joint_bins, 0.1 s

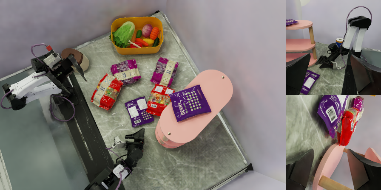R joints 19 90 11 49 -34 -108, 292 -127 53, 49 78 -40, 21 34 91, 69. L joints 7 31 34 63 71 -66, 110 147 413, 26 -92 29, -96 -27 0, 84. Camera 220 -285 1372, 13 26 -96, 90 -45 0

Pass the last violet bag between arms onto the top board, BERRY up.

128 128 128 128 128 128 210 128 128 128 128 128 128 255
